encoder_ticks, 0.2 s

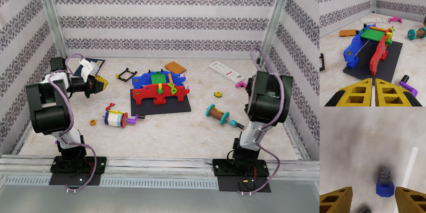R joints -17 72 37 -43 12 60, 200 -403 38, 11 -27 -96, -98 -20 -6, 47. L joints 17 64 38 -27 70 52, 267 225 188, 49 -82 -29, -86 -51 0, 0. Camera -534 -14 820, 73 2 -69, 2 -100 0
1853,2873,2464,1564,2183,2731,47,2244,2776,2480,1739,2840,2639,0

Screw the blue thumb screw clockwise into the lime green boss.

1850,2884,2451,1578,2184,2727,46,2244,2776,2480,1739,2840,2639,0
